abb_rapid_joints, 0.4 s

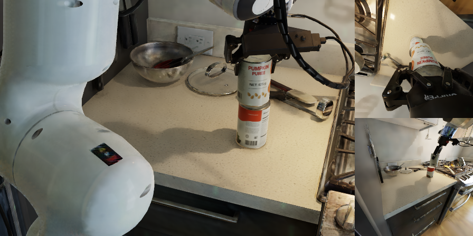R joints -23 11 12 -126 20 153 -54, 613 -94 201, 30 13 -94, -44 90 -1, 76. Camera -367 -284 698, 79 30 -53, 35 -94 0
MoveAbsJ [-22.7,11.0,12.3,-126.0,19.5,152.7,-53.7], vmax, fine, tool0;
g_MoveTo 76.1;

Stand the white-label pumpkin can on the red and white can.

MoveAbsJ [-23.3,10.5,12.8,-124.8,21.7,150.6,-56.7], vmax, fine, tool0;
g_MoveTo 36.1;
